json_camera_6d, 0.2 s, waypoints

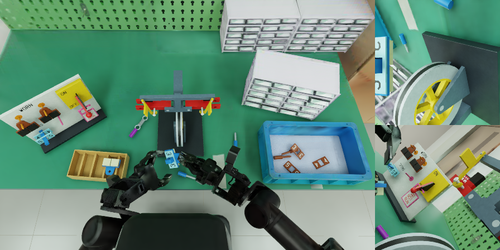R -17 113 828, -85 -46 25, 41 -30 86, 5. L -74 132 822, 59 -34 73, -29 -94 -21, 82. Camera 990, 0 -43 -90
{"right": {"position": [-0.017, 0.113, 0.828], "rotation": [0.319, -0.838, -0.443, 0.410, -0.299, 0.862], "gripper": 0.005}, "left": {"position": [-0.074, 0.132, 0.822], "rotation": [-0.753, 0.089, 0.652, -0.288, -0.935, -0.206], "gripper": 0.082}}

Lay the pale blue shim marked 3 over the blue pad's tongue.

{"right": {"position": [-0.015, 0.112, 0.830], "rotation": [0.318, -0.838, -0.443, 0.413, -0.298, 0.861], "gripper": 0.000}, "left": {"position": [-0.087, 0.142, 0.811], "rotation": [-0.742, -0.182, 0.645, -0.132, -0.904, -0.407], "gripper": 0.082}}
